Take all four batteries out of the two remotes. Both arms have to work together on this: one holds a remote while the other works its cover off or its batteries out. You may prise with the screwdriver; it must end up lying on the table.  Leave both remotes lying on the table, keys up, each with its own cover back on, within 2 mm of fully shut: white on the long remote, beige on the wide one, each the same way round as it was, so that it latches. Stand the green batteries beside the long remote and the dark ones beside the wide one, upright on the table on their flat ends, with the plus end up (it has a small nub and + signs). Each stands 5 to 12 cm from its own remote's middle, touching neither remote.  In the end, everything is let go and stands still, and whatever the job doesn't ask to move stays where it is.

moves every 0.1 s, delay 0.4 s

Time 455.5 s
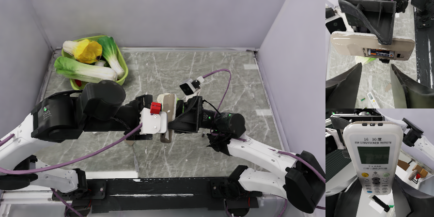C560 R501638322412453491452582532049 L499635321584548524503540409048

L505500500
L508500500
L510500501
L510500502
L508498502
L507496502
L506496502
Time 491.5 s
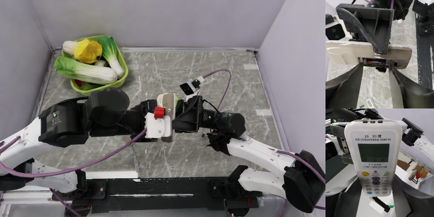C560 R501639322412453492453582532049 L503637321587543525506542409043

R500497500 L516510496495507502500
R500496500 L516510496496506502500
R500496501 L516509497497506502500
R500496501 L515509497497505502500
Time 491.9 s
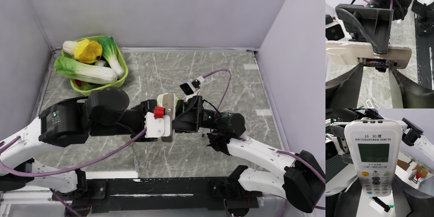C560 R501639322412453492453582532049 L503637321587543524505541409043

R500495501 L515508498497505502500
R500495502 L515508498497504502500
R500495502 L515508498498504502500
R500495502 L515508498498504502500
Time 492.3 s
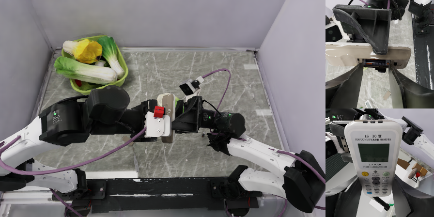C560 R501640322412454491453582532049 L503638320587544522503540408043

R500495502 L515508498498504502500
R500495502 L515508498498504502500
R500495502 L515508498498504502500
R500495502 L515508498498504502500
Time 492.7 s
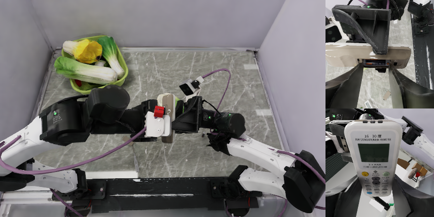C560 R501640322412454490453582532049 L503638320587544521502539408043

R500495502 L515508498498504502500
R500495502 L515508498498504502500
R500495502 L515508497497504502500
R500495502 L515508497497505502500
R500495502 L515509496497505503500
R500495502 L514509496496506503500
R500495502 L514509496496506503500
R500495502 L514509496497506502500
R500495502499502502490 L514509496497505502500
R500495502499502502490 L514509496497505502500
R500495502499502502490 L514509496497505502500
R500495502499502502490 L514509496497505502500
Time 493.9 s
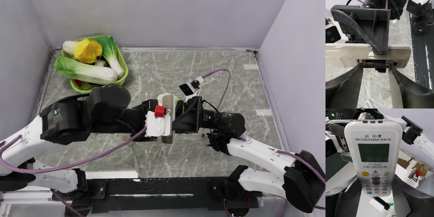C560 R501640322412454490453582532049 L503638320587545520501539408043

R500495502499502502490 L514509496497505502500
R500495502499502502490 L514509496497505502500
R500495502499502502490 L514508496497505502500
R500495502499502502490 L514509496497505502500
R500495502499502502490 L514509496497505502500
R500495502499502502490 L514509496497505502500
R500495502499502502490 L514509496497505502500
R500495502499502502490 L514509496497505502494
R500495502499502502490 L514509496497504502494
R500495502499502502490 L514509495498504502495
R500495502499502502490 L514509495498504501500
R500494502499502502490 L514509496498503501500
R500494502499502502490 L513509496498503501500
